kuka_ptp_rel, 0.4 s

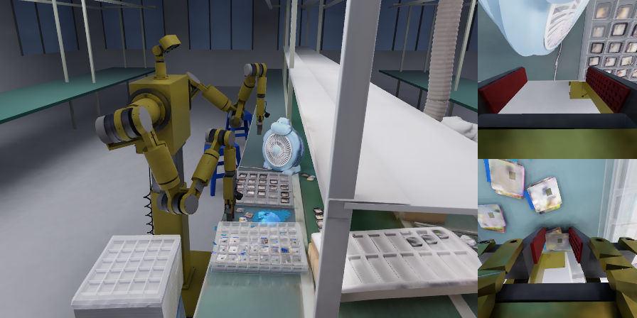R joints -74 96 -152 116 14 -129 -107, 318 -191 16, 0 -1 -100, -5 -100 1, 36. L joints -138 -71 116 -116 -59 143 -57, 406 426 218, -2 0 -100, -1 -100 0, 83. Camera 492 -1495 761, -10 93 -34, 99 11 0

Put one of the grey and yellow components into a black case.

R: PTP_REL {A1 1.38, A2 1.10, A3 0.88, A4 0.90, A5 1.15, A6 -2.39, A7 0.42}
R: GRIP(31.7)
